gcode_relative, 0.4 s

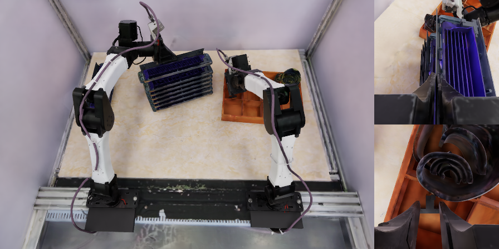R 490 -182 38, 56 14 -82, 26 -97 1, 26. L 514 71 240, 27 -93 -24, -91 -33 27, 4. Camera -184 -40 956, 48 6 -88, 3 -100 -6

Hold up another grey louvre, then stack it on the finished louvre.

T1 G91 G1 X0.7 Y-0.3 Z-2.8 A0.0 B0.0 C0.0 S26.0
T2 G91 G1 X-0.1 Y-0.4 Z-10.7 A0.0 B0.0 C0.0 S0.0
